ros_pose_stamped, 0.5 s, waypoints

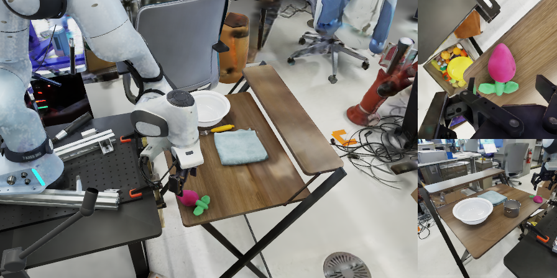R 441 -165 93, 0 0 -100, 64 77 0, 87. Camera 326 -897 984, 18 71 -68, 97 -25 0
pose: {position: {x: 0.4414, y: -0.1650, z: 0.0928}, orientation: {x: 0.341, y: 0.940, z: 0.002, w: 0.001}}
gripper: {position: 0.0866}

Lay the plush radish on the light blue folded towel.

pose: {position: {x: 0.4472, y: -0.1628, z: 0.0176}, orientation: {x: 0.381, y: 0.924, z: 0.004, w: 0.000}}
